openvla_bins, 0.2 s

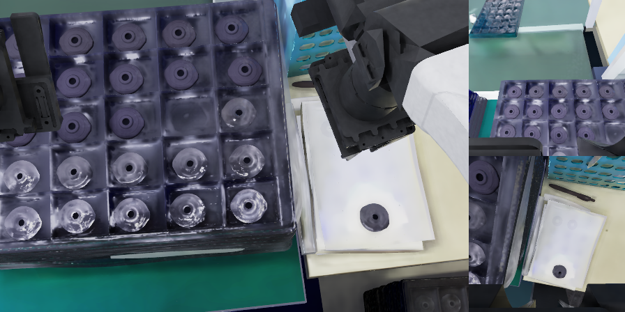R 141 -7 652, -4 15 99, 94 -33 9, 27. L -217 -62 555, -9 -55 83, 99 -9 5, 72. Camera 848, 0 -29 -96

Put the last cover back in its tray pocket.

145 141 137 123 131 137 91 128 128 128 128 128 128 250
